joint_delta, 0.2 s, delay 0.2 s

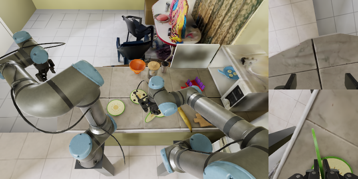R joints 110 -108 137 -117 -92 261, 238 -85 124, -2 -2 -100, 87 49 -3, 10. L joints -42 -92 -102 -78 90 -33, 430 581 242, 0 0 -100, 99 -17 0, 79. Camera -191 47 997, 57 -2 -82, -1 -100 1

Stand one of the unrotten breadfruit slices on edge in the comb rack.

R492482515491505582499 L500500500500500500501
